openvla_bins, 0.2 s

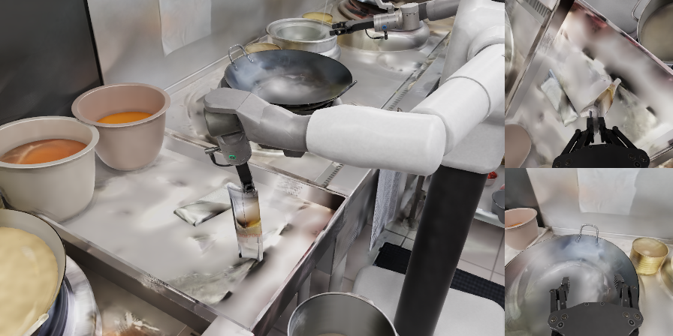R 287 -489 1654, -94 7 33, 25 -53 81, 70. L -6 41 1058, 16 51 85, 18 83 -53, 9. Camera 875, 0 -83 -56

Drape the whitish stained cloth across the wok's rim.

128 128 128 128 128 128 249 128 132 144 125 134 131 0
